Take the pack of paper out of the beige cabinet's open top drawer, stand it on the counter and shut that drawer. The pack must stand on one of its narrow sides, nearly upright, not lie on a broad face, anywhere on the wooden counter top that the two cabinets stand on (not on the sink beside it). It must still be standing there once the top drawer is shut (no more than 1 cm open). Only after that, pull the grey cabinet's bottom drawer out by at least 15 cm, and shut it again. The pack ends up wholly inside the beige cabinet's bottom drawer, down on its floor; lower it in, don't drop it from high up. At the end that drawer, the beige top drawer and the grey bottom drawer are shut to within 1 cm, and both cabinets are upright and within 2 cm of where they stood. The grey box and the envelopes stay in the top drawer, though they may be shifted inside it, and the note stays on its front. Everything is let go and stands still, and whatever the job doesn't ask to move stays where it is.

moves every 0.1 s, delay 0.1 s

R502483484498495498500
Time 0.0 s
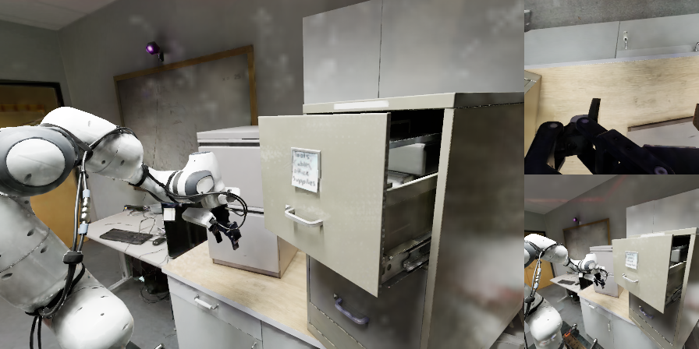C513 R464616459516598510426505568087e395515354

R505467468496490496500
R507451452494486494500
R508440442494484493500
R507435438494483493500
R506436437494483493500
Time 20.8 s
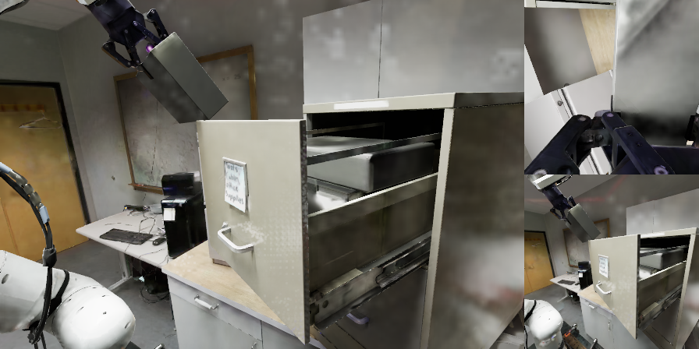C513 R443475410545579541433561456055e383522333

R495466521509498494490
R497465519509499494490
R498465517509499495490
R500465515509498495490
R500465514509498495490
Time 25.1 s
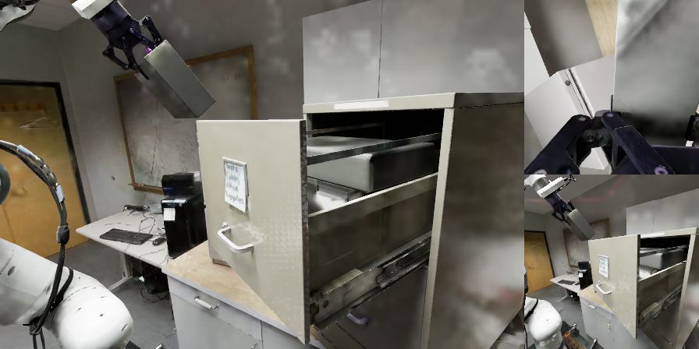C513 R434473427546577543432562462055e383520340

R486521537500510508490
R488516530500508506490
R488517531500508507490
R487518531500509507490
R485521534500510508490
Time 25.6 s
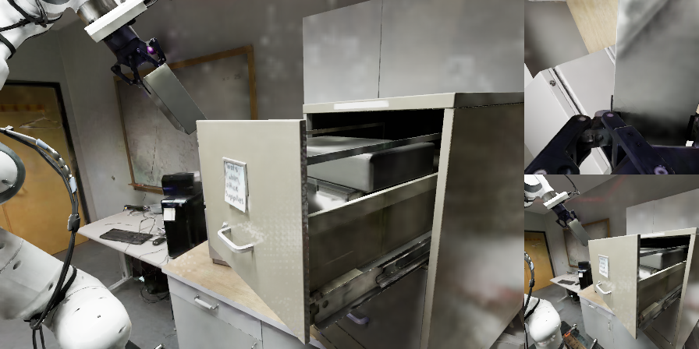C513 R430481440543582538424555467055e383519346

R487517527500509506490
R487518528500509507490
R487519528500509507490
R485521531500510507490
R487517525500508506490
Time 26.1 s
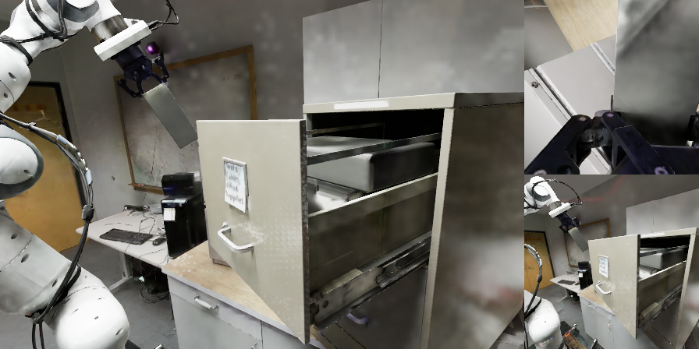C513 R425490452538586533416548473055e384517352

R486519526500508506490
R486521526500509506490
R485524528500510507490
R487519521500508505490
R487522521499508505490
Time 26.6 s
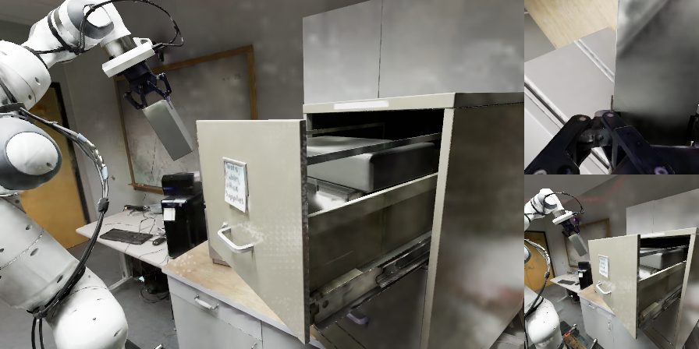C513 R420499464534589529411540480055e387516358

R486524520499508505490
R484528523499509505490
R486522517499507504490
R486525516499507504490
R486527516499507504490
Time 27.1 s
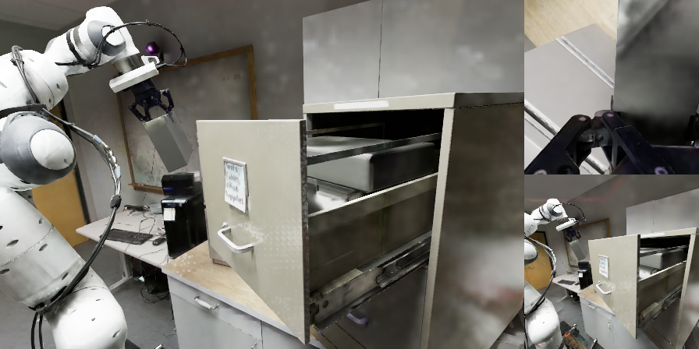C513 R416509475530592526407534486055e389516362

R485531518499508504490
R486525512499507503490
R486528512498506503490
R486530511498506503490
R485534513498507503490
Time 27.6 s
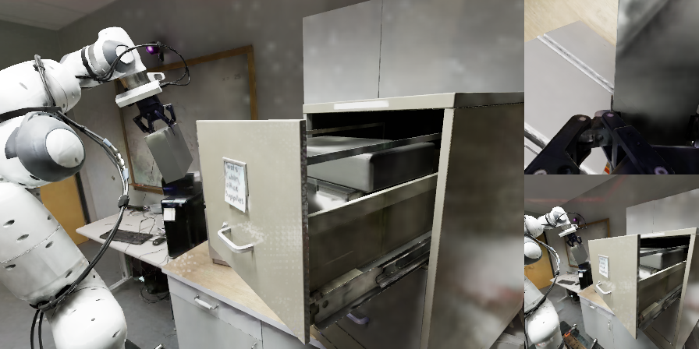C513 R413518483526593525405529490055e390515365

R487528508498506503490
R486530508498506503490
R486531509498506502490
R485535510498507502490
R486529506498506501490
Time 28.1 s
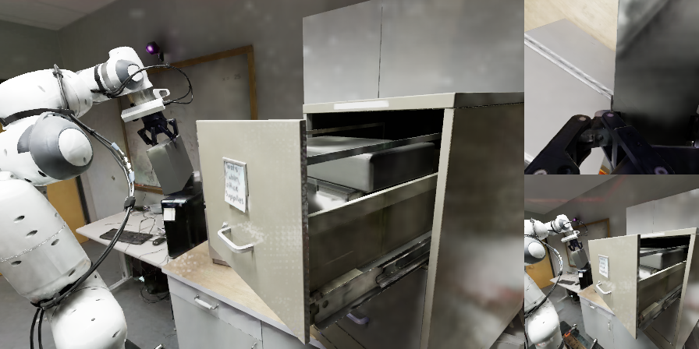C513 R410532492522595523403524494055e392515368

R486531506498506501490
R486532507498506501490
R486535509498506502490
R487528505497506501490
R487530506497506501490
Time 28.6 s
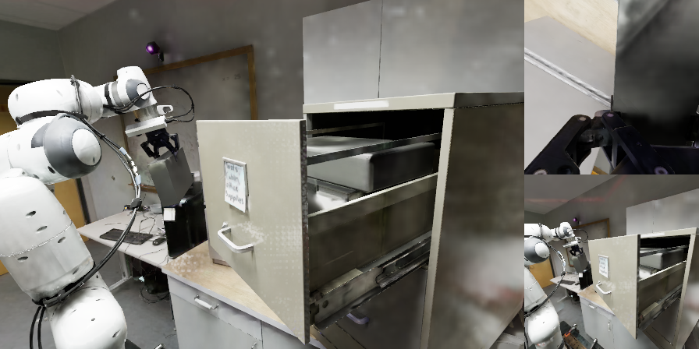C513 R406545500518596522402519498055e394515371

R487531507497506500490
R487534509497506500490
R489528505497505499490
R488529506497505499490
R487530507497506499490
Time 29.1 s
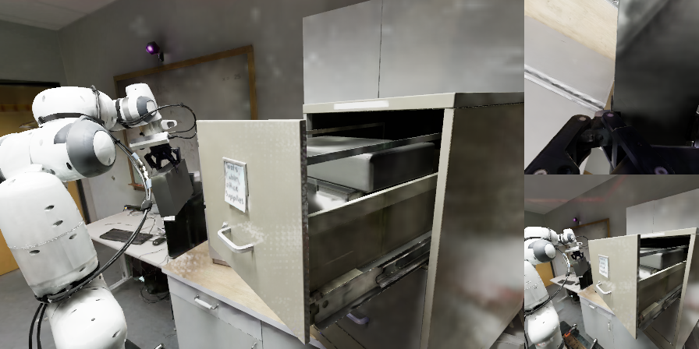C513 R403557507515597521401515501055e397516376

R485534509497506499490
R486528505496505499490
R485529506496505500490
R484530507496505500490
R483533509497505500490
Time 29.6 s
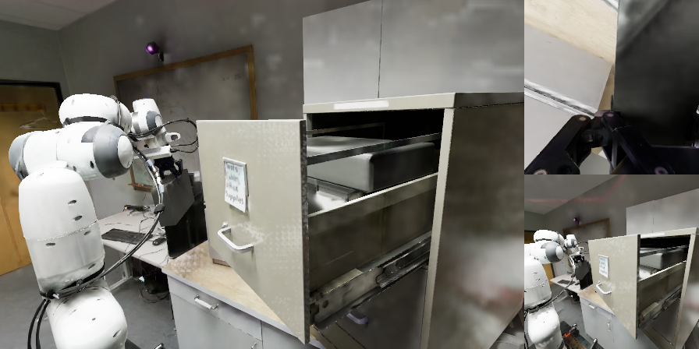C513 R401571515512597520401511506055e403517383

R484527505497504499490
R482529505496504499490
R482530506496504499490
R480533509496505499490
R481526505496504499490
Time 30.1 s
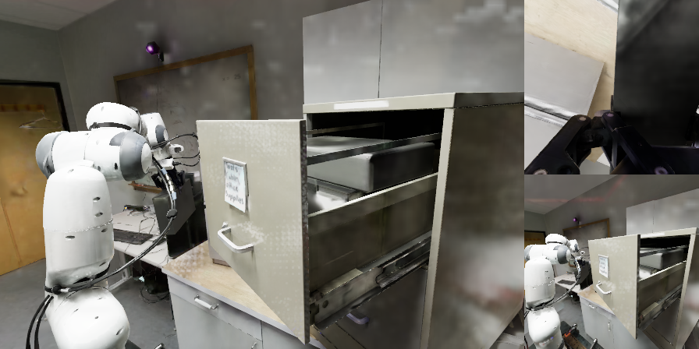C513 R398584523509598519401507510055e409520391

R481527507496504499490
R482527509496504500490
R481529512496504500490
R483521508496504499490
R484523510496504499490
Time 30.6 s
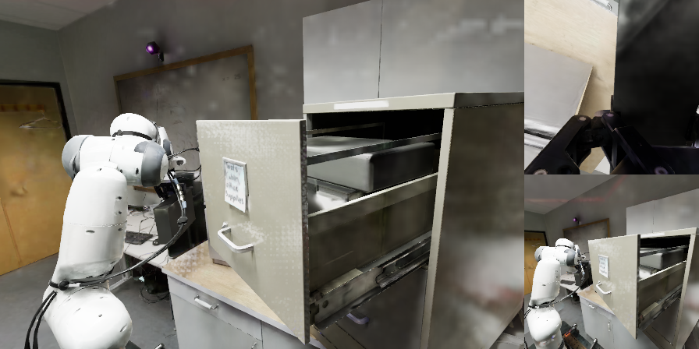C513 R395598530505598518401503514055e415525401

R484524512496504498490
R484527514497503498490
R484520510497503498490
R485522511496502498490
R487523512496502498490
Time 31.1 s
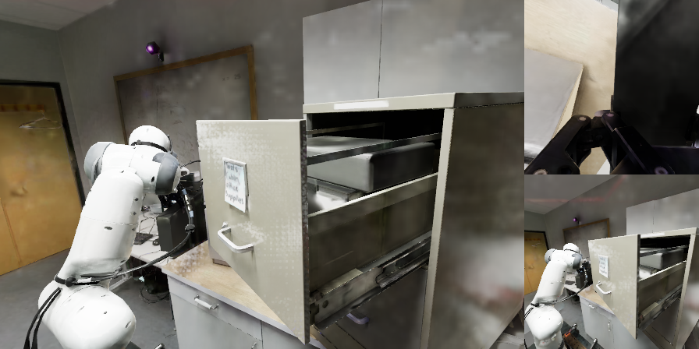C513 R394611537503599517401500517055e418532410

R488526516496502497490
R488519511497502497490
R488521513497502497490
R489522514497502497490
R490524517497501497490
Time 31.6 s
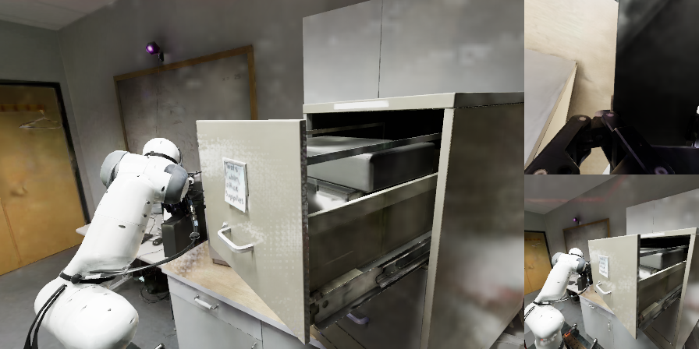C513 R395624545501599516402498519055e420540419

R489517512496501496490
R490519514496500496490
R491520516496500496490
R492521518497500496490
R491516514497499496490
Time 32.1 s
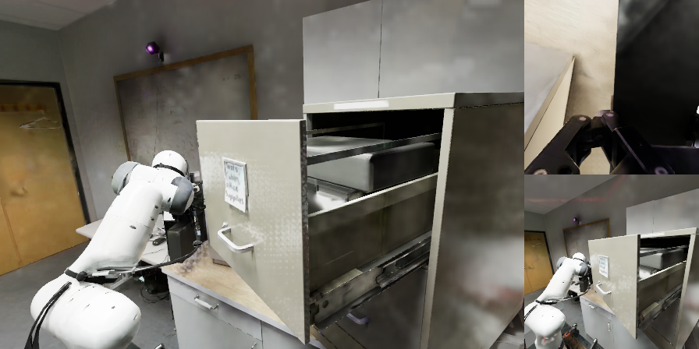C513 R397634553501599516402498521055e421549427

R490514513497499496490
R488510510496498496490
R487507509496497496490
R486504506496497496490
R486501502496497496490
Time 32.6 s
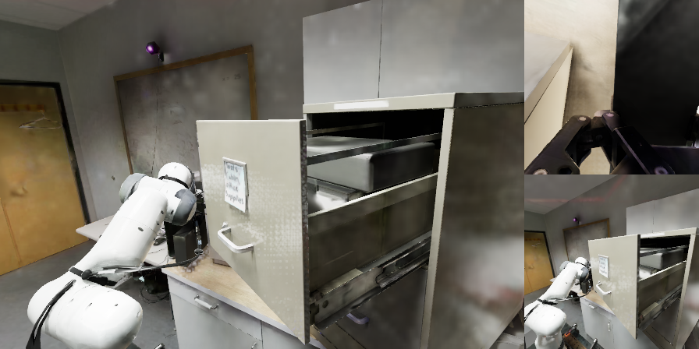C513 R401645562501599517403497523055e420560434

R485499499495497496490
R485497497495497495490
R484496496495497495490
R483495495495497495490
R483495494494497495490
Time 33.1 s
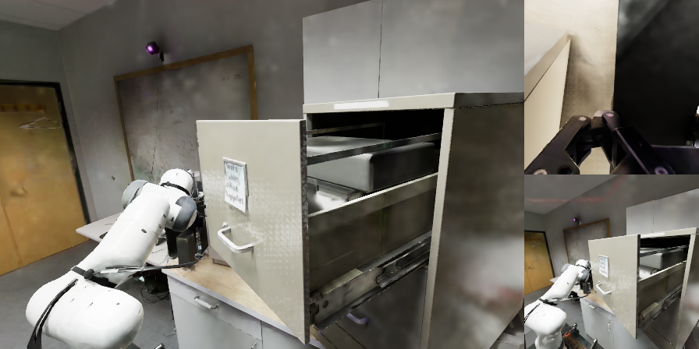C513 R402649566501598518403496523055e419566437

R483494492494497495490
R483492490494497495490
R482490488494497495490
R482489486494497495490
R482488486494497495490
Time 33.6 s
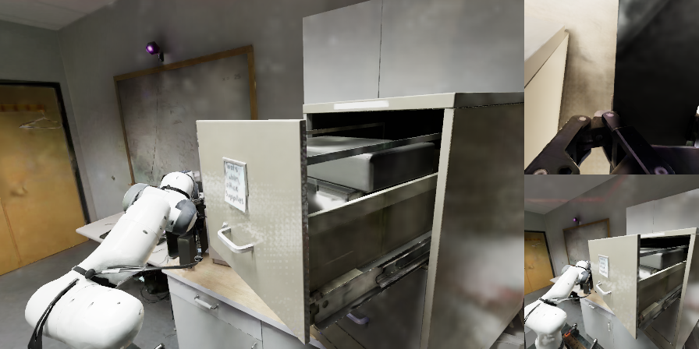C513 R402651568500598519403496523055e418568438

R481488485494497495490
R484489485494497495490
R490493485494498496490
R500496486494499497490
R507500489496501498490
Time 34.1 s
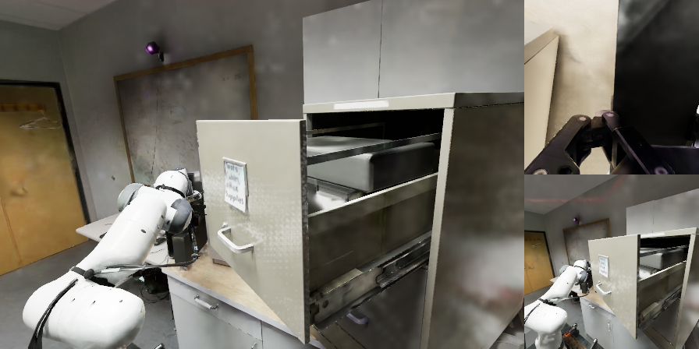C513 R396648567502599517402499520055e414568438

R510502493497501499490
R507503496
R502503497
R497502498
R495501499
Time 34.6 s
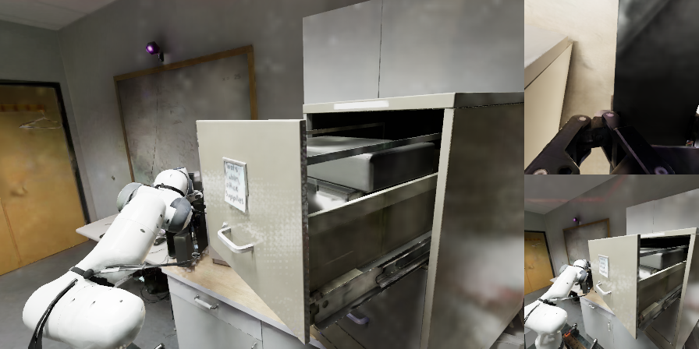C513 R399648564505599513402503521055e414567438

R494501499
R494501499
R495501499
R496501499
R498501499
hold
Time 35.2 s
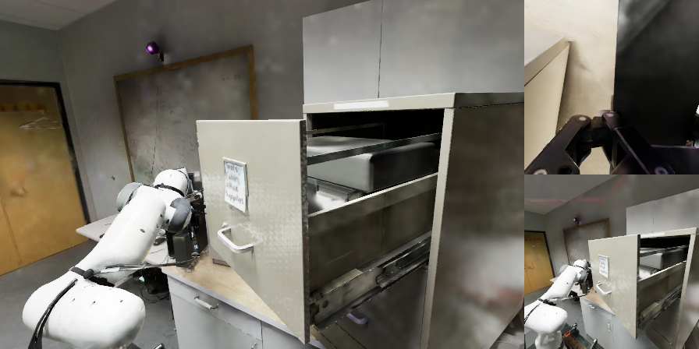C513 R398648564505599513402502520055e414567438

hold
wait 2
R501512500
R500523499
R499529500
R499530503
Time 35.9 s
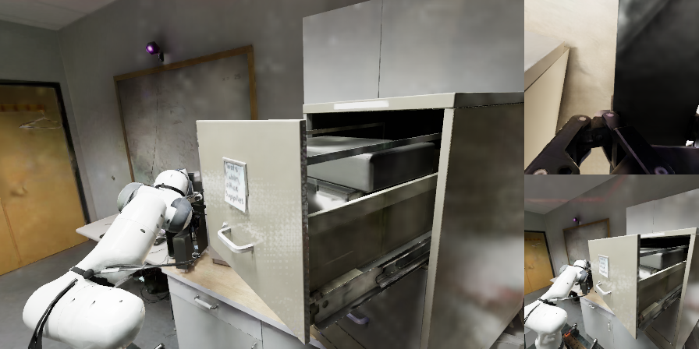C513 R398649563504599512402502520055e414567438

R500527505
R501523507503501499490
R503515507503501498490
R503513506503501498490
R503511506502501498532
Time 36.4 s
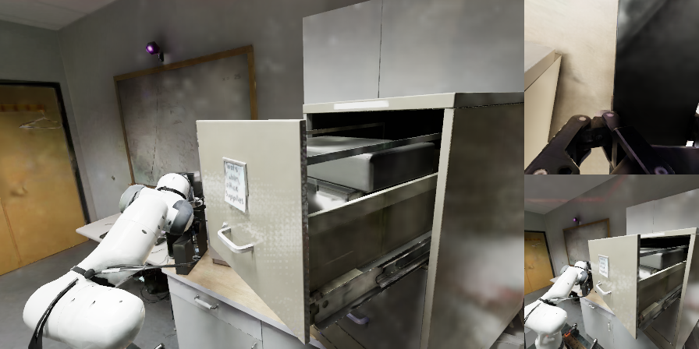C513 R397656562503599511402500519055e415569439

R503511506502501498532
R503511506502501498532
R504514503501501498524
R503519500500501498515
R502521499500501498506
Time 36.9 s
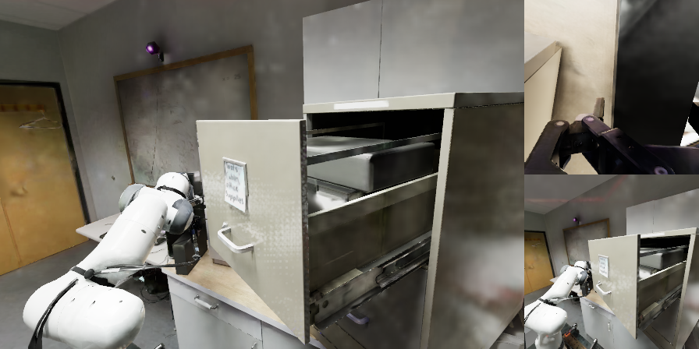C513 R397654564503599514402500519081e415568438

R500519499
R498514499
R498506499
hold
R500497500
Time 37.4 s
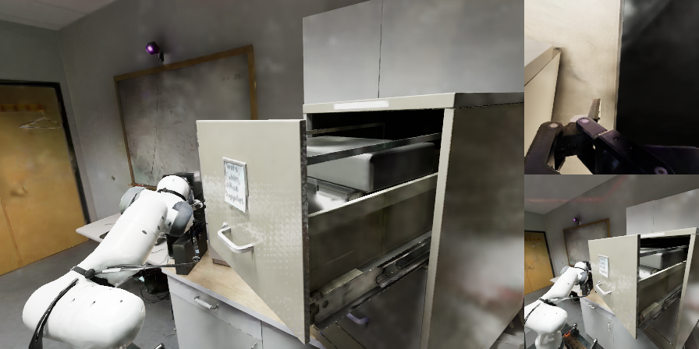C513 R398660564505599513402502520087e415571439

R501496499
R501497499
R501480497498500500500
R500463495497500501500
R498450485495500500500
R494444475493500500500
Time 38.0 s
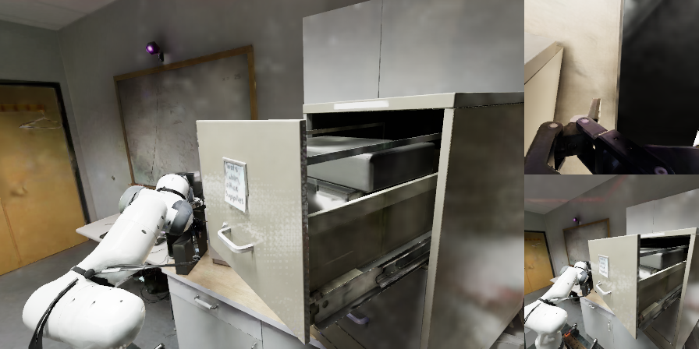C513 R398655564505599514402502521087e414568438

R488446459492500500500
R485451446491499499500
R485456435490500498500
R487458428490500497500
R488458426490500497500
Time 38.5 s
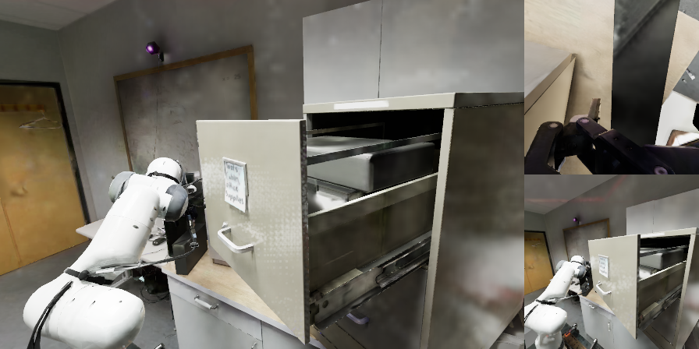C513 R394636555508599509402506521087e414555432

R489458424490500496500
R489458424490500496500
R489458424490501496500
R492471442492501497500
R496484459494500499500
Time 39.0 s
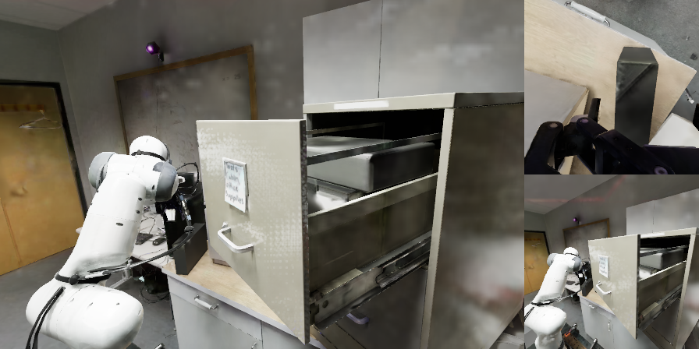C513 R390621536512599502403511521087e412538420

R499496474496500500500
R499503482496500501500
R498503487496500502500
R496501490497500502500
R496499492498499502500
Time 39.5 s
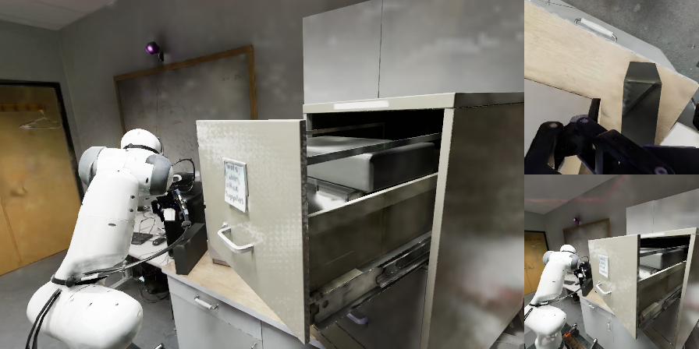C513 R390618528515599499403515521087e411533414

R497498494
R499497495
R500497497
R501498499
hold
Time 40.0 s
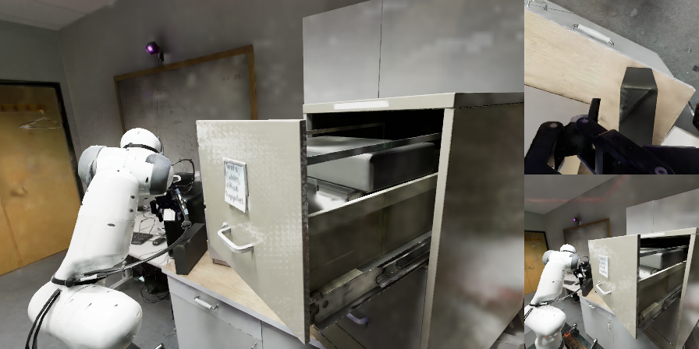C513 R389617526513599498403514521087e412532413

hold
hold
hold
hold
hold
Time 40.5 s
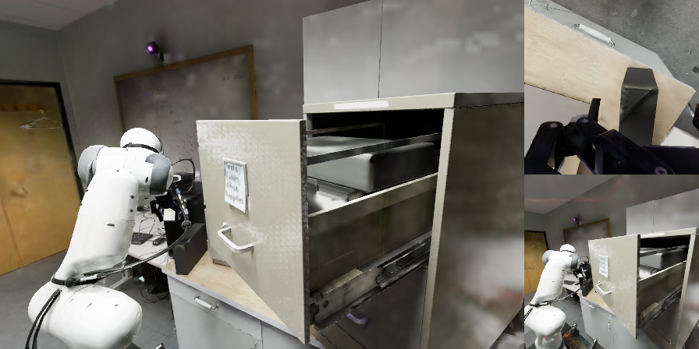C513 R389617525514599497403514520087e412532413

R505496488499501498500
R511491475498501495500
R516486463498502493500
R513486468499501493500
R514484464499501492500
R515484460499501492500
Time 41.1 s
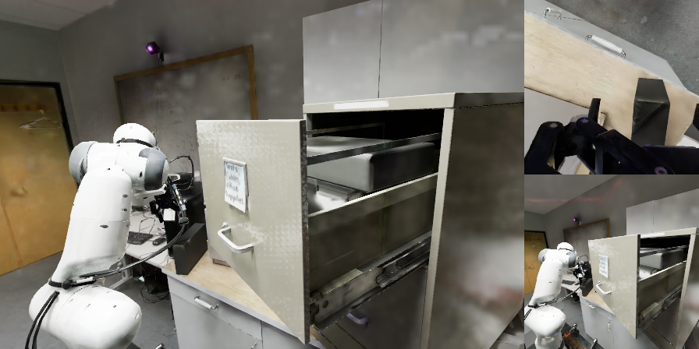C513 R393614518518598495404519520087e410528407

R518484456499502491500
R515487465500501493500
R516486464500501493500
R516485461499501492500
R518484457499501491500
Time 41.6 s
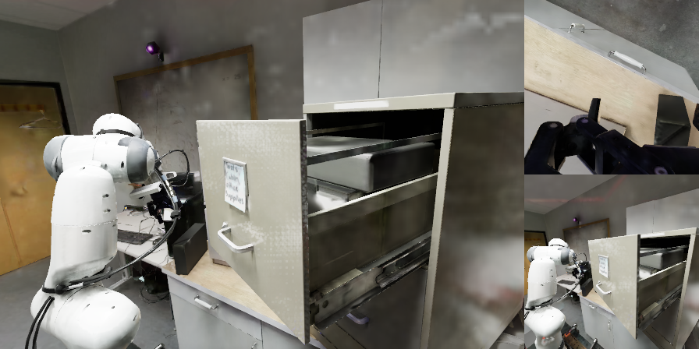C513 R398609505527596492406528521087e407521396

R514487467499501493500
R515485466500501493500
R516485463499501493500
R519483459499501492500
R515486468500500493500
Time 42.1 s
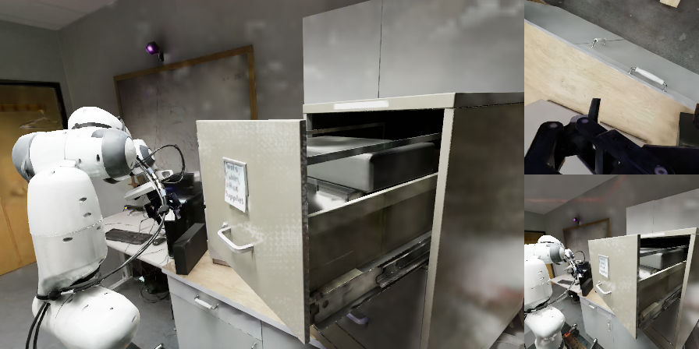C513 R403605492535593489409536522087e402517384

R516484467500500493500
R517483464500501493500
R520482459499501492500
R516485469500501494500
R516484468500500494500
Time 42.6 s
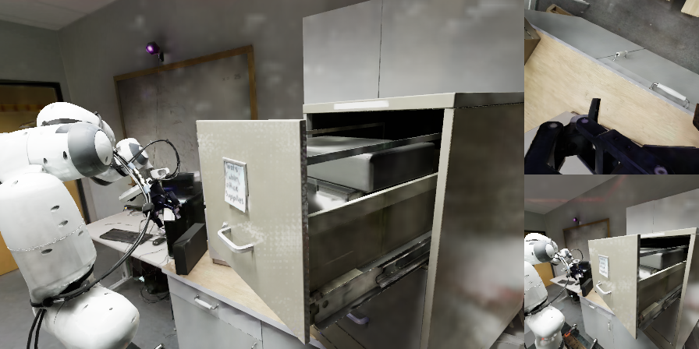C513 R408600479543589486413545522087e396515372

R516483465500500494500
R519482460500501493500
R514485470501500494500
R514484468501500494500
R514483466500500494500
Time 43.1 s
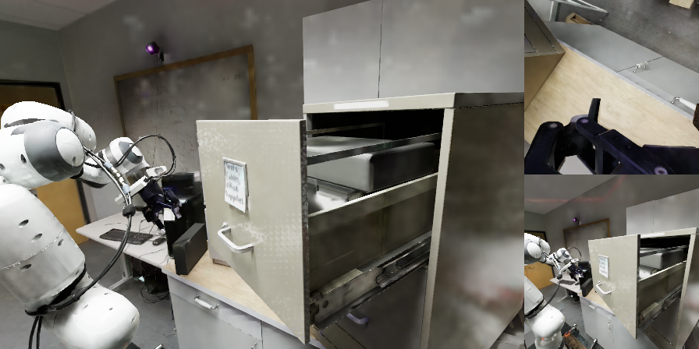C513 R414595466549586484417552522087e390516360

R516481461500500494500
R512485470501500496500
R512484469501499496500
R513483466501499496500
R516482461500499495500
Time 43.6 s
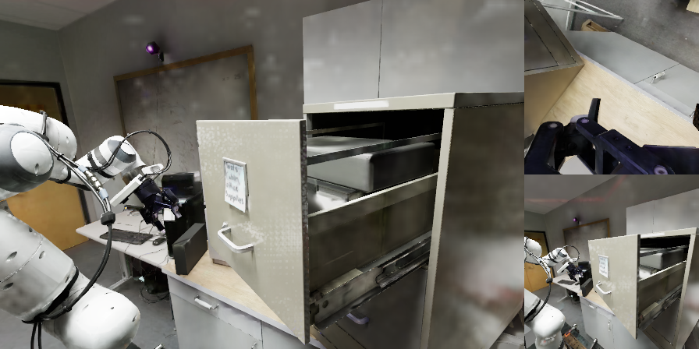C513 R419591454554582482421557522087e385518347

R512485471501499496500
R513484470501499496500
R514483467501499495500
R517481463500499495500
R514484472501499496500
